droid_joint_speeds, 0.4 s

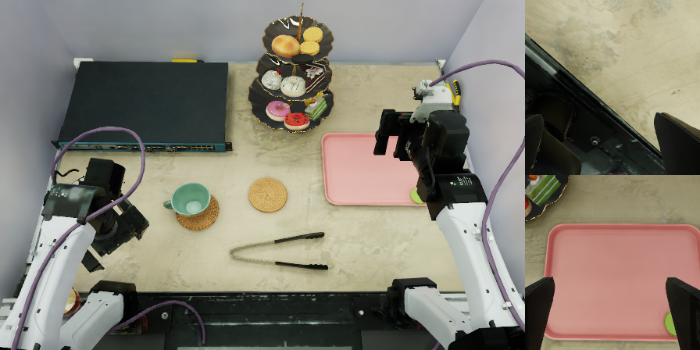R joints 3 57 52 -20 3 1, 331 -297 239, 90 -1 -44, -1 -100 0, 87. L joints -6 53 51 -80 -15 -51, 121 307 133, 15 24 -96, 71 -70 -7, 86. Camera -147 16 954, 47 -2 -88, -2 -100 1

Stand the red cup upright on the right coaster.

[0.00, 0.00, 0.00, 0.00, 0.00, 0.00, 0.00, 1.15, -0.30, -0.17, 0.08, 0.18, 0.79, 0.01]
